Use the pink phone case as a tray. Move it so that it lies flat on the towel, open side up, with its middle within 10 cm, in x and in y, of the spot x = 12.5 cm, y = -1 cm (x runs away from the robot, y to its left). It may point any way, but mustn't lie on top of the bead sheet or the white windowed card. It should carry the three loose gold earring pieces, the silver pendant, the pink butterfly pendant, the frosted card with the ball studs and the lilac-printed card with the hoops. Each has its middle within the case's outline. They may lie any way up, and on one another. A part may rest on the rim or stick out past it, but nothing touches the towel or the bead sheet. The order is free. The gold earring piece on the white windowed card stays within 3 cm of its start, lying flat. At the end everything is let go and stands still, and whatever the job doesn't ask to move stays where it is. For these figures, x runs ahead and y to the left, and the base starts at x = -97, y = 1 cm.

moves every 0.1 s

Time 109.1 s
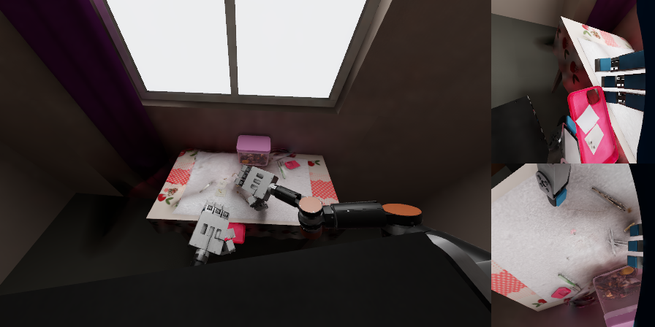C549 R516670349546587518534502406142e612620301 L470675310463592513474477594063e401637225 E492549

R499501488
R496500488499499501500
R494500487
R495501489
R494501489499500500500
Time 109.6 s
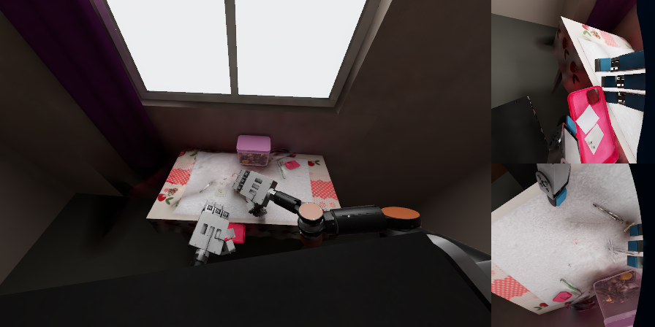C549 R514670343546587518535501406142e611621299 L470675310463592513474477594063e401637225 E492549

R493500488
R493500489498499501500
R495501488
R497501487
R498501489
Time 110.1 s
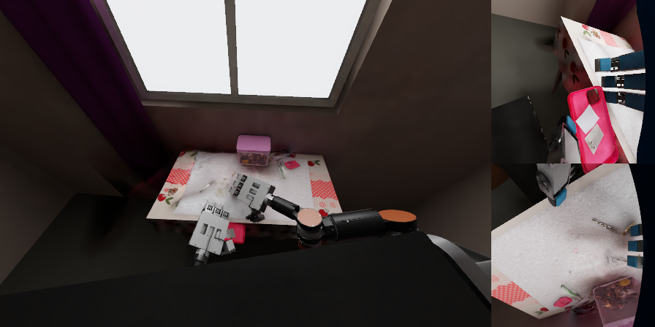C549 R511670337545588516535500406142e610623297 L470675310463592513474477594063e401637225 E492549

R501502489499499502500
R503502487
R504502488500499501500
R504502488
R505503488500499502500
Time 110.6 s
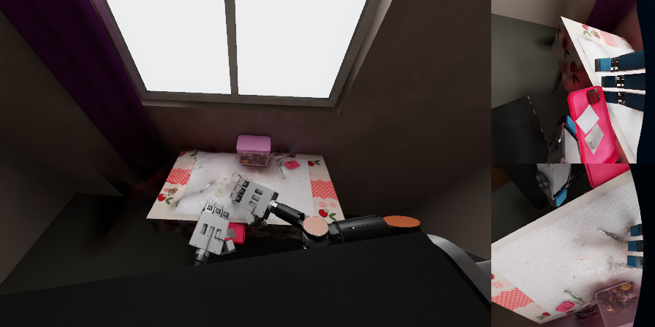C549 R512670330542589517537500407142e613625293 L470675310463592513474477594063e401637225 E492549

R504502488
R505502488499499501500
R504502487
R504502488500500501500
R504502488500499502500
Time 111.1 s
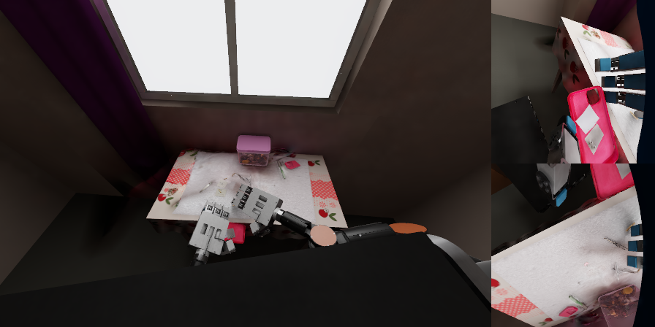C549 R515671324539590517539501408142e617628289 L470675310463592513474477594063e401637225 E492549

R505503487
R505502488500499501500
R503501488
R503501487499500500500
R503501487
